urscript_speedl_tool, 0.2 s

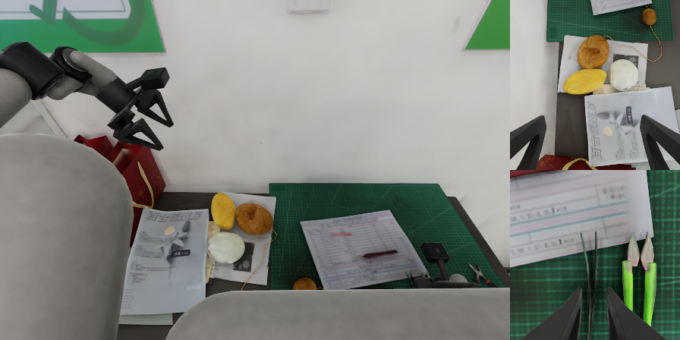R 396 661 222, 3 92 40, 100 -1 -4, 20. L -206 331 440, 57 82 -2, -3 0 -100, 79. Base. Camera 685, -1 71 70, 100 2 0

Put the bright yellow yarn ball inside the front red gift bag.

speedl(in_tool([-0.010, -0.013, -0.004, 0.05, -0.07, 0.08]), a=5) # right
rq_move(195) # right
speedl(in_tool([0.000, 0.000, 0.000, 0.00, 0.00, 0.00]), a=5) # left
rq_move(33) # left
set_base([0.000, 0.000, 0.00])
